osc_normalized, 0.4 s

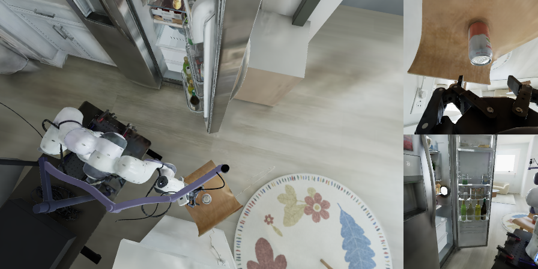R 802 51 760, 70 5 -71, -6 100 0, 88. Camera 727 164 2054, -11 19 -98, 86 51 0

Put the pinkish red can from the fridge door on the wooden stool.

done
